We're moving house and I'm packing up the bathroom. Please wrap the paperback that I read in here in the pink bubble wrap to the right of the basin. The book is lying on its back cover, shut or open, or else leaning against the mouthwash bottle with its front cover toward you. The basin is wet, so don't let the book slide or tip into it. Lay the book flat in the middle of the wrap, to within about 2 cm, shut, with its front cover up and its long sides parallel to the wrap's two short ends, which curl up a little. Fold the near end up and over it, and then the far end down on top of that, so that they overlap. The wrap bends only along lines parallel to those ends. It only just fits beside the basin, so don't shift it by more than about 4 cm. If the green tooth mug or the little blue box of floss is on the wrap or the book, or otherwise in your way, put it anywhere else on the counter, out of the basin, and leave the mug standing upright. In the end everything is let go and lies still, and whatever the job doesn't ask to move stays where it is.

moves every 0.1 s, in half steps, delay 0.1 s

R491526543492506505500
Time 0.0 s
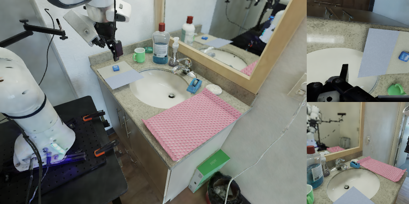C545 R457579401489594531432470567089e370494309

R480554586483512509500
R471574623478516510500
R468586639474516512500
R473586644475518515500
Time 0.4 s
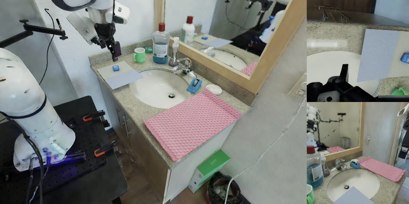C545 R453587412489597524437475573089e378489317

R478584643475518518500
R481580642475520518500
R481580642478520517500
R480580644478520517500
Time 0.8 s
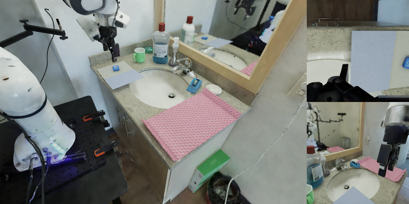C545 R448598431484598512445481581089e393483335

R478580643476520516500
R478580643476520516500
R479582641476518514500
R481582638476518514495
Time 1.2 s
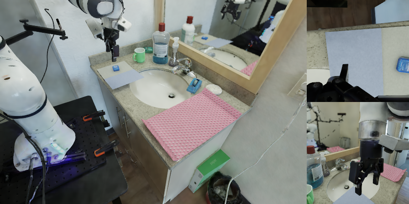C545 R443609449478597504454486588089e408484356

R481580633474518512495
R482572620477516512500
R484564609477514512500
R487554592479512511500
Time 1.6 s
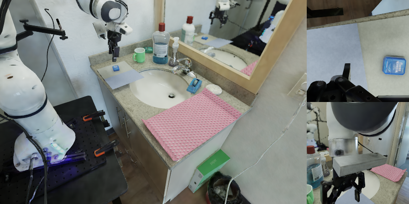C545 R440621467473596497462492592084e420492374

R489546582480512509500
R493540566483510506500
R494538553485508505500
R498542534487506502500
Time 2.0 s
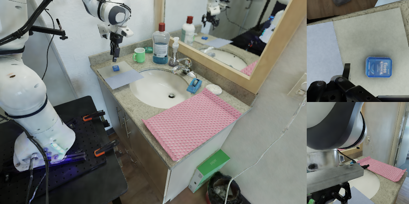C545 R437627478468594492466496594084e426501385

R502546520490504501500
R505534508491502499500
R506520501493502500500
R507506500
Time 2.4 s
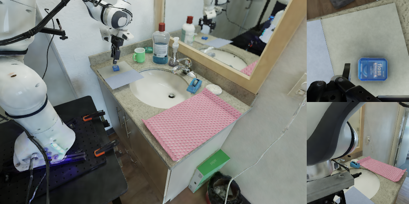C545 R436633480467594490467498595084e429505390

R508498498
R507496497
R506496494
R503498495
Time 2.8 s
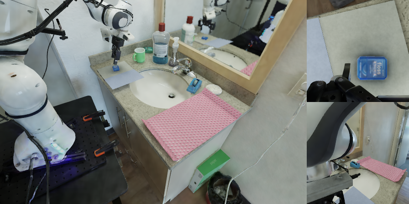C545 R437633481467594490468499595084e429506390

R502500497
hold
hold
hold
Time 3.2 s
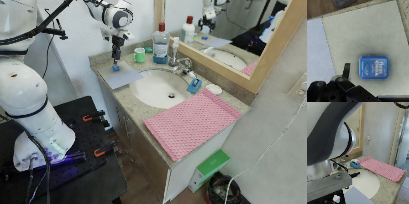C545 R437633480467594489468500595084e429507391

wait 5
R503524499
R504548500
R505560503
R505564508
R504558509
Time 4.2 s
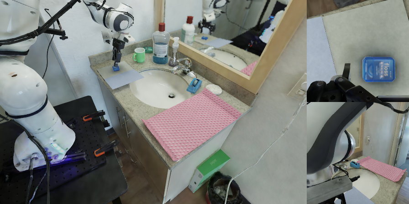C545 R438640479466593487469502595084e430509393

R503550511505498499500
R505532512505498499500
R505518512507496497500
R505506512507496497460
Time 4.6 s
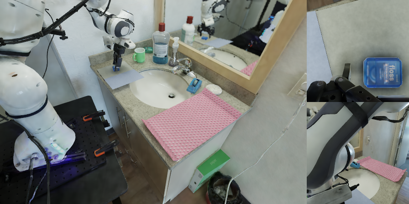C545 R437646479466593486469503595084e431512395

R504502509507496497460
R504502509505498499460
R505502508505498499460
R504502505505498499460
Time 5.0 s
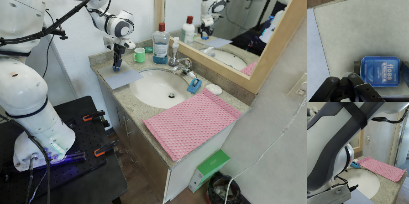C545 R438645480467594487468502595052e431513395

R502502501503498499460
R500502500503500499460
R499502497502500501460
hold
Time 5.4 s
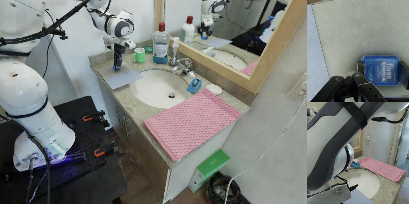C545 R438645481468594488467501595052e431512395

R498502496
R498502496
R498502496
R498478496
R498454496
R498438496
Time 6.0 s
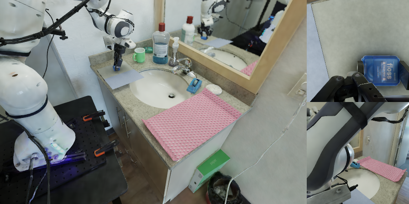C545 R439645481468594489467500595052e431512395

R496426495
R492436490
R490452485
R489466484495500504490
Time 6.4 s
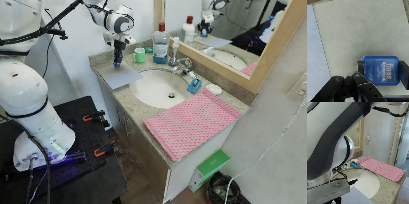C545 R440639482469595491468499595052e430509393

R489476484493500503490
R488480486495500504490
R489478487495500504490
R492480490
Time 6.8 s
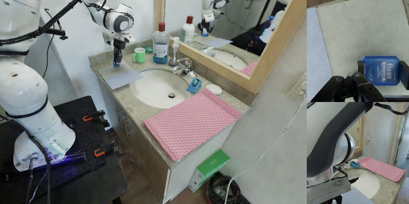C545 R439638481468594490467499595052e429508392

R494484494
R498490496
hold
hold
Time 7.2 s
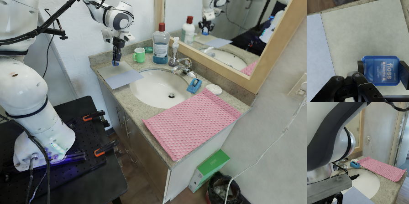C545 R438635480468594489467500594052e429507392

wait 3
R501502503
R500502504
R500502504
R498502503
R498502503
R519496456
R542492406500498500490
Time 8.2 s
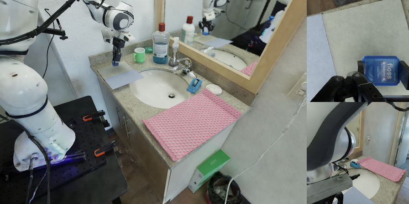C545 R438636479467594488467500595052e429506390

R564486361
R574478337503494499490
R574478328504494498490
R571480326505492496490
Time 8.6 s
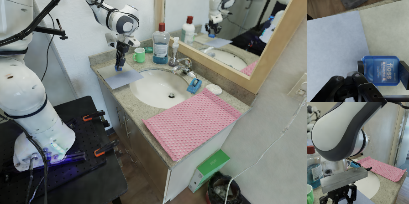C545 R449635459465593486467502594052e430501382

R567484328506492494490
R565488332506492494490
R565490332505492496490
R568490334505492496490
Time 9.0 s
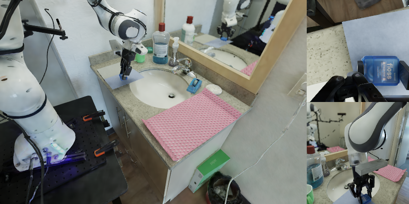C545 R459635434465593486465502594052e429494370

R570490335506492494490
R575490335504490493490
R574490337504488493490
R574490339502488492490
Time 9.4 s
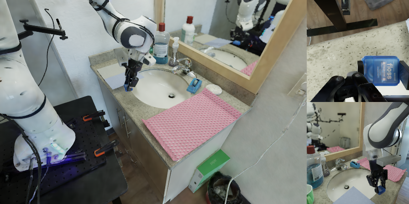C545 R469634409465593486464500593052e427490361

R565500362502488492490
R557510385502490492490
R538532427502490492490
R525552461501490494490
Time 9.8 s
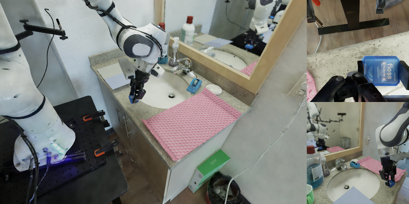C545 R477636390465593487463500593052e428488356

R518558485501490494490
R516558496499490495490
R519552500500492496490
R519544500500492496490
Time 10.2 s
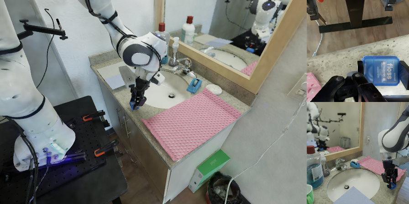C545 R477643388466593487463500593052e431490358

R520530502500492496490
R521516503500492496490
R521508503500492496520
R523504504500492496520
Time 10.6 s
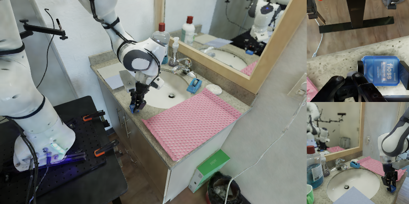C545 R476647388466593486462500593052e434492359

R522502506500492496520
R522502506500492496512
R520502505500494496500
R515504502
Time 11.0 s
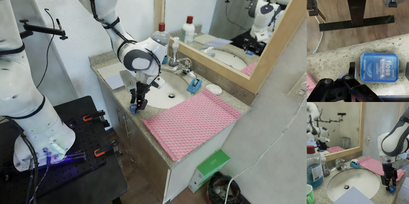C545 R478646388468594486461500592071e434492359

R509504501
R504504498
hold
hold
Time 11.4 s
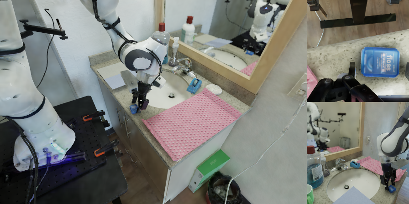C545 R479647388468594486459500591071e435492360

hold
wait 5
R500468500
R500436500
R497416505502498501500
